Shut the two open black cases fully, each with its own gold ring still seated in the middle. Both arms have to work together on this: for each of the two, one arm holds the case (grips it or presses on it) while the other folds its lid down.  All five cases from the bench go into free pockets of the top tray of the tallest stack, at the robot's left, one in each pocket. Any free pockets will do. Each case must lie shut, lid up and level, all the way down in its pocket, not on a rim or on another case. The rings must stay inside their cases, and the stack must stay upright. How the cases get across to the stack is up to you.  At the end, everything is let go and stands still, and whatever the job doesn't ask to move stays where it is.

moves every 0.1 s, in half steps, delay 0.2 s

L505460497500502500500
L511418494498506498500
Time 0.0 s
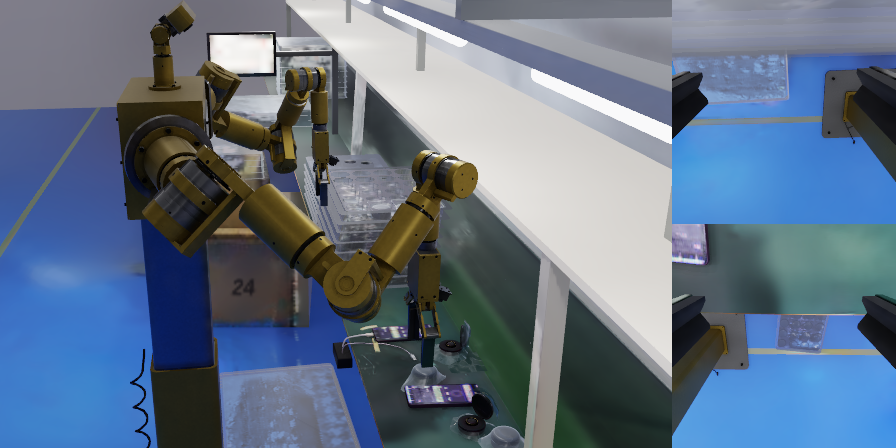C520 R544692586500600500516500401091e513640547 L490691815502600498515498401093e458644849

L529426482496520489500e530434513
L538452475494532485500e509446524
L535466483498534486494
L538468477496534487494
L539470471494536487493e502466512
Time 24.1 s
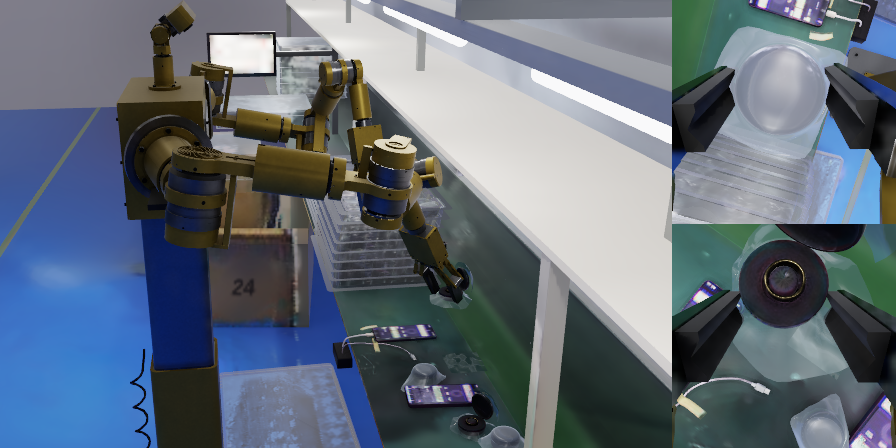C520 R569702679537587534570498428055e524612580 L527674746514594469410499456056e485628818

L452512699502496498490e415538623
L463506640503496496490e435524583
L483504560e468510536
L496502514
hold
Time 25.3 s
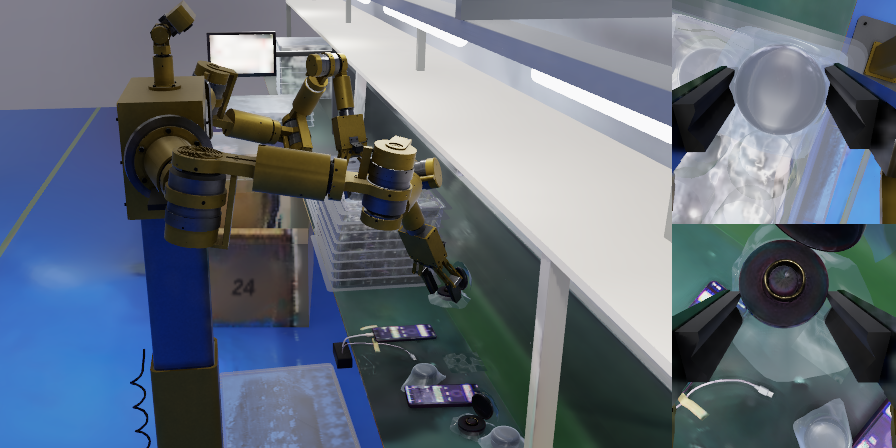C520 R568704682535587535573498432055e524614582 L518676788515594469411500455056e469637843

R423564592499462504490e480548564
R414566598500462502490e473552569
R409566595500462502490e467554570
R405562591502464502490e464550565
R409556579504468503490e465544557
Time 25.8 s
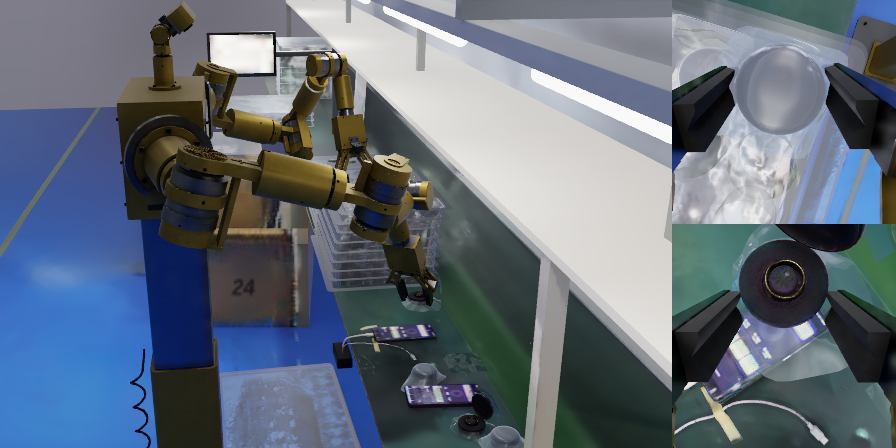C520 R551718704522588543591497460055e519624596 L518676788515594469411500455056e469637843

R419546565504474503490e466536548
R438536547502482502490e472528536
R461522529500488502490e482516524
R482508511e493508509
R495502503
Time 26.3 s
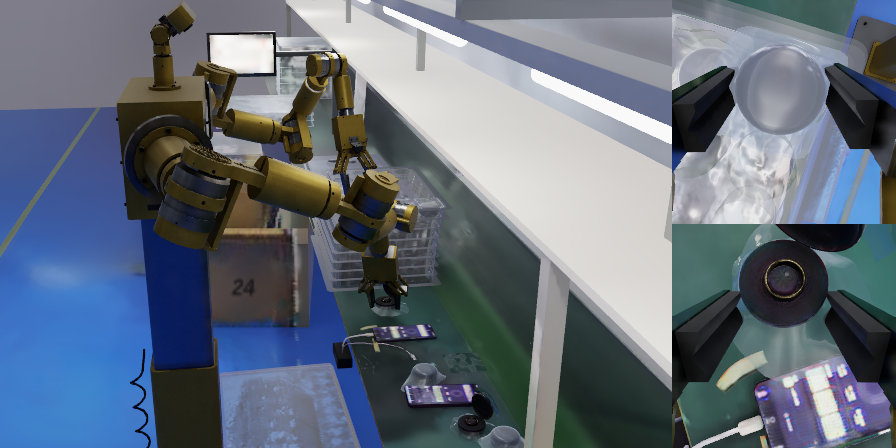C520 R533730721510587549599499483055e512633608 L518676788515594469411500455056e469637843

hold
hold
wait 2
R500516500e496510499
R500544500e485524506
R496552497e483526507
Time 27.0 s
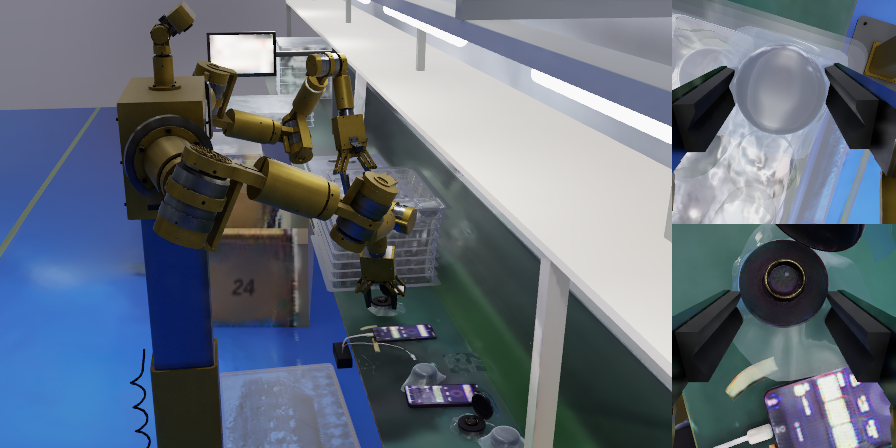C520 R532731722509587549599499484055e511635610 L518676788515594469411500455056e469637843

R492530497e491514505
R496510499
hold
hold
hold
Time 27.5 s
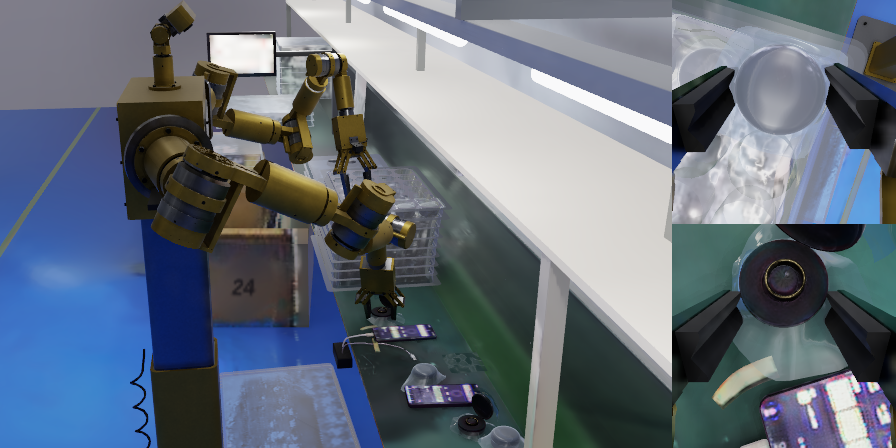C520 R532738721508587549599499484054e509638611 L518676788515594469411500455056e469637843

L499512506
L500522512
L498518510
L497516504
L500518500
L498520502
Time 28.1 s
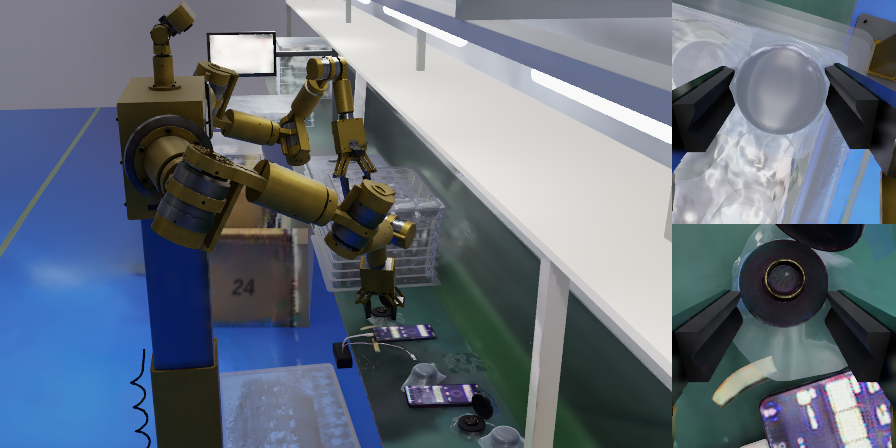C520 R532738722508587549599499484054e508638611 L517679789515594469410500456056e467639844

L498518502
L500514500
L500512500
L498508500
L498506502
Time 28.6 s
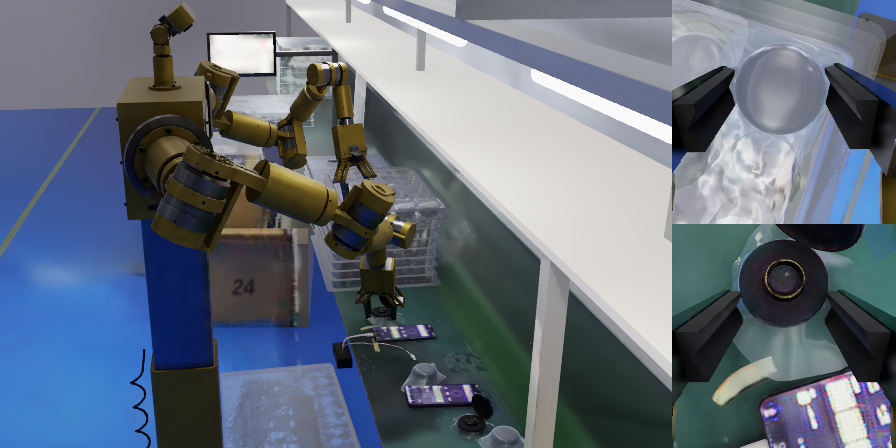C520 R532738722508587549599499484054e508638611 L517683789515594469410500456056e465641845

L500504500500498500514
L500502500500500500508
L500502502500500500506
hold
hold
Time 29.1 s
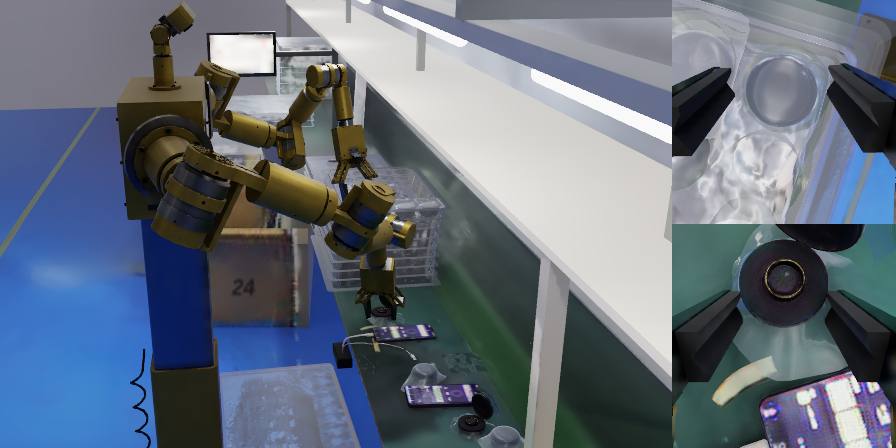C520 R532738722508587549599499484054e508638611 L518684789516594469410500455064e464642845

hold
L502466486500500500460
L506432473500500500460
L516424446500502498460
L521434426500502498468
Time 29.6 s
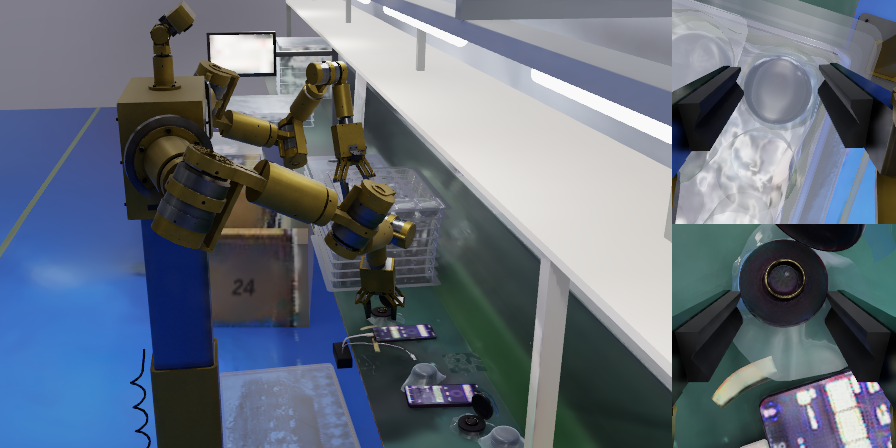C520 R532738722508587549599499484054e508638611 L517680788515594470411499455043e467639843

L521440418500502498484
L521440418
L512462449
L505486483
hold
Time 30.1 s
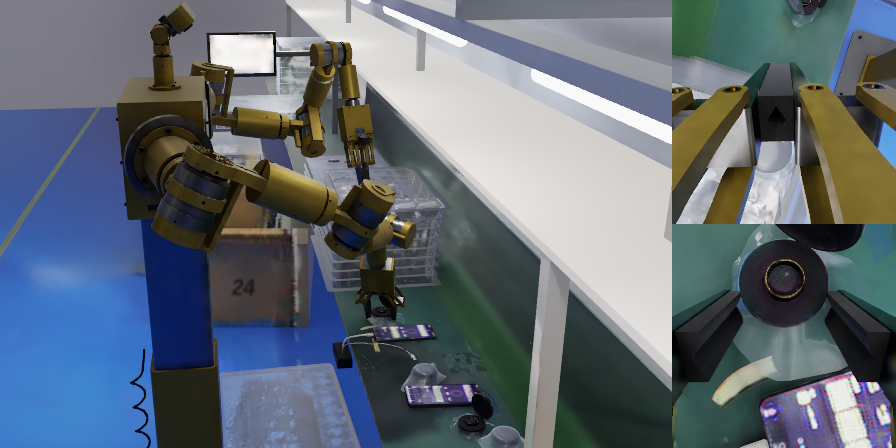C520 R532738722508587549599499484054e508638611 L522665771515594470411500455000e480629831

hold
L506508489498502502500e501504496
L519534456495506505500e503514482
L536572423493510509500e505528466
L547612402493514509500e504542450
L554648399495514507500e499552441
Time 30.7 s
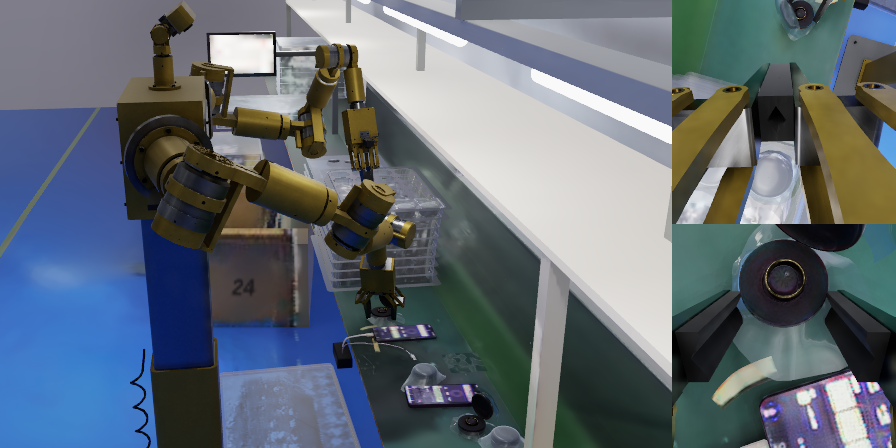C520 R532738722508587549599499484054e508638611 L525669764513593467409497458000e482629827

L554672409499514504500e496556435
L547682430504516499500e492556436
L534672451507516495500e487550441
L518642472509512495500e487540453
L506590487507508497500e490524470
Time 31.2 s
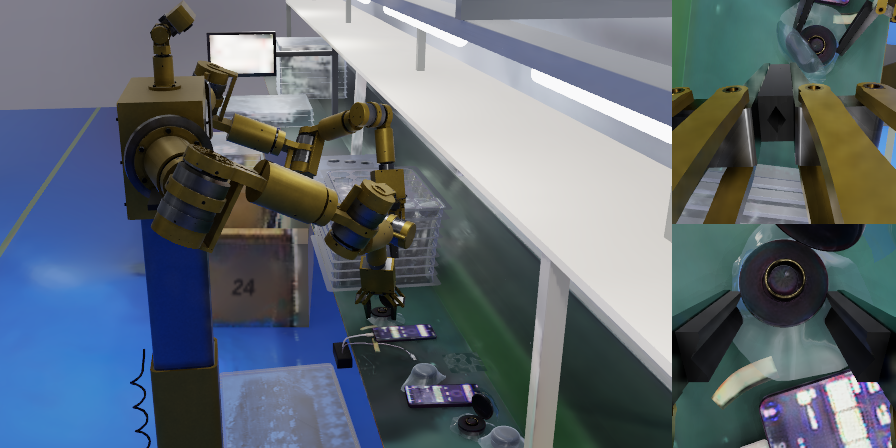C520 R532738722508587549599499484054e508638611 L541707742508593464404497472000e481640813

L499536494e496510487
L498508498
hold
hold
hold
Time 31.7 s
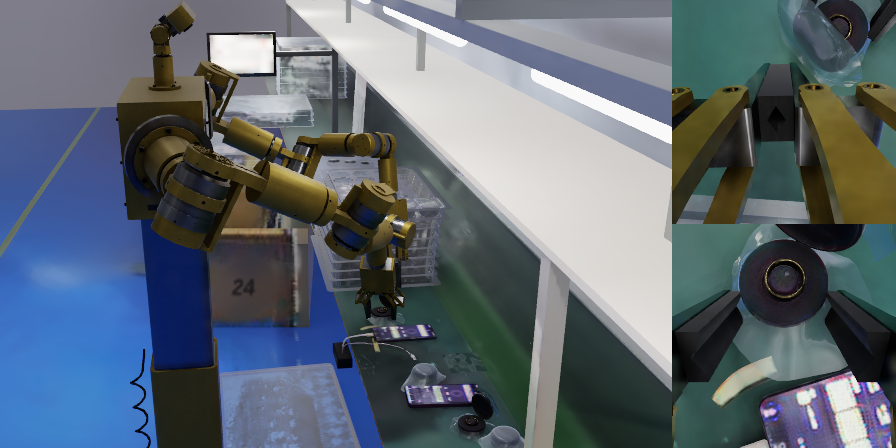C520 R532738722508587549599499484054e508638611 L542723739508594467403500477000e480646807

L497500495
L492502489
L490504484
L488506484
L488504486
L488502486
L488500484
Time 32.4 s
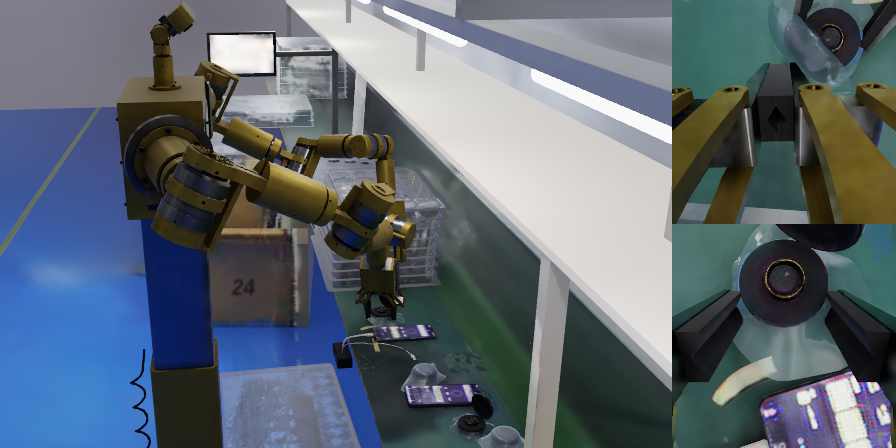C520 R532738722508587549599499484054e508638611 L541724736508594467403500477000e479647806

L488500484
L488500484
L488500484
L488502486
L488504486
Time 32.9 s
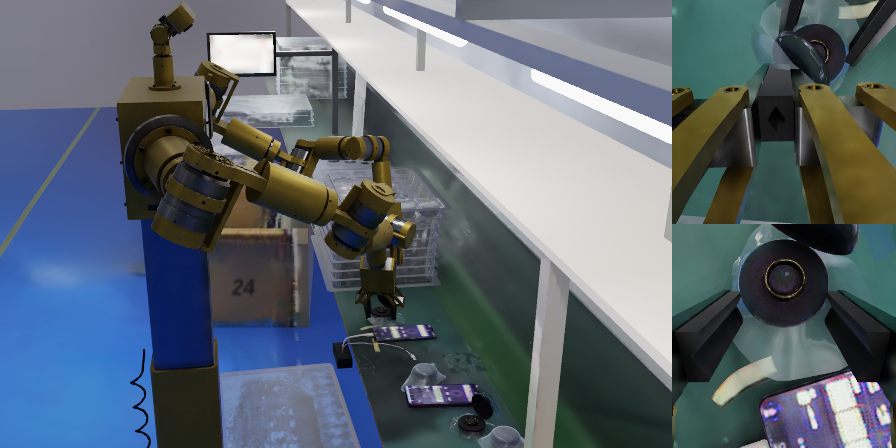C520 R532738722508587549599499484054e508638611 L538723732508594466403500476000e478648805

L490506486
L488508486
L488510486
L490510486
L493506491
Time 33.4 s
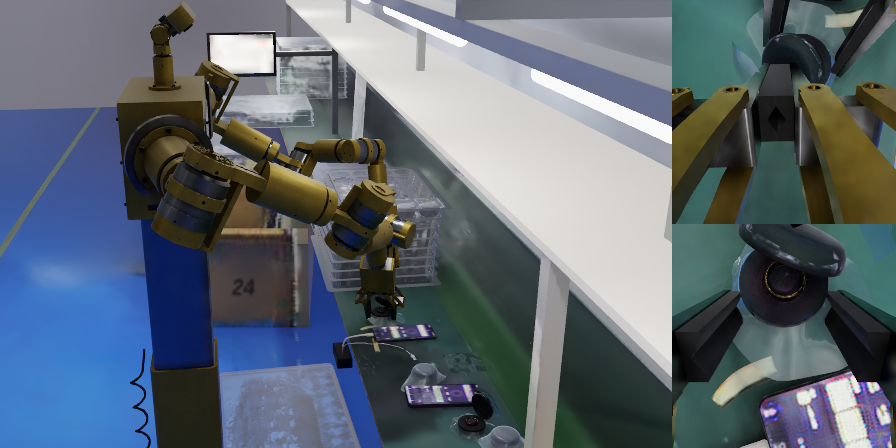C520 R532738722508587549599499484054e508638611 L535725729508594467403500477000e478649804

L495506493
L495508493
L493508493
L493508493
L495510495
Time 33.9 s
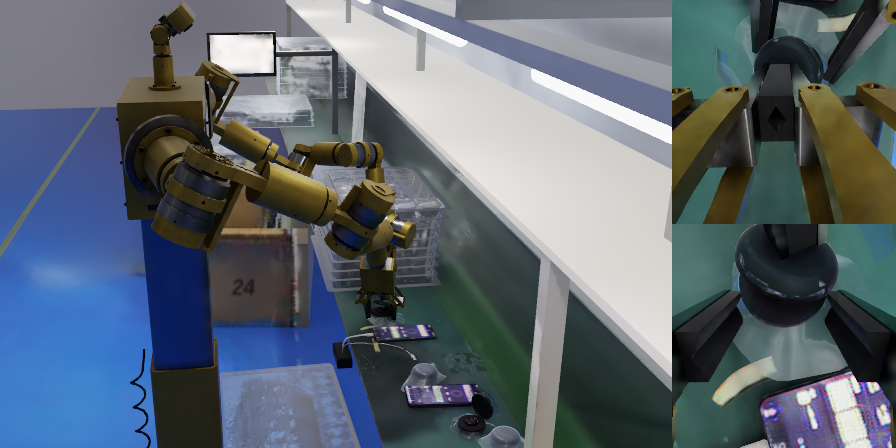C520 R532738722508587549599499484054e508638611 L534727727508594467403500477000e477651803

L495508495
L497506495
L497506495
L498506498
L498504498
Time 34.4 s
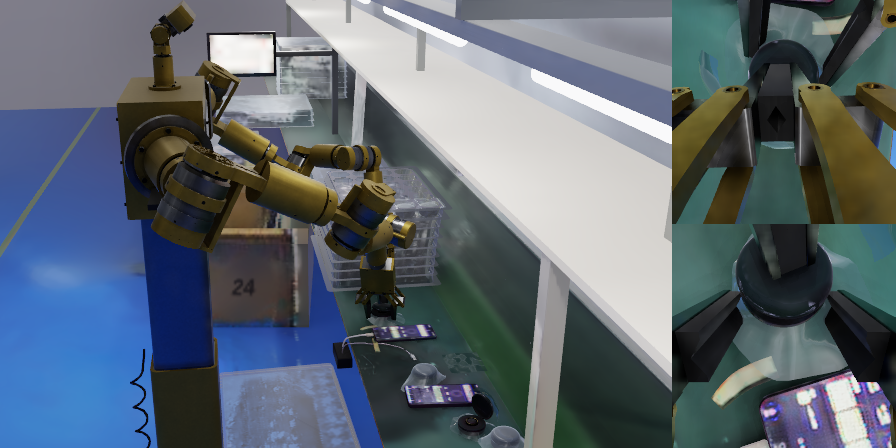C520 R532738722508587549599499484054e508638611 L533728725508594467403500477000e476652802

L498504498
L498504500
L498504500
hold
L498502498
